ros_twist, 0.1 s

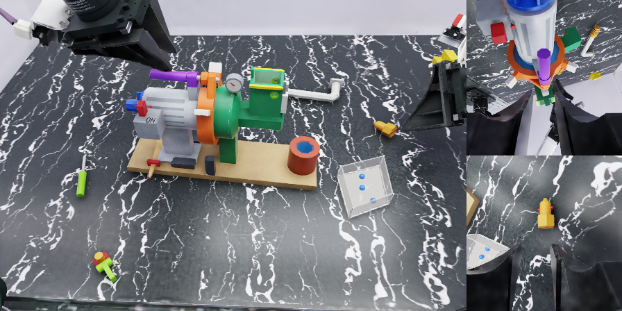R 375 -294 57, 42 67 -61, 53 -73 -43, 37. L 309 122 222, 22 -27 -94, 96 -9 25, 27. Camera -104 -8 483, 67 5 -74, 6 -100 -2

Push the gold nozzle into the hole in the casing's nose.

right_twist: {linear: {x: 0.007, y: -0.001, z: -0.029}, angular: {x: 0.04, y: 0.06, z: -0.04}}
right_gripper: {position: 0.038}
left_twist: {linear: {x: 0.000, y: 0.000, z: 0.000}, angular: {x: 0.00, y: 0.00, z: 0.00}}
left_gripper: {position: 0.028}
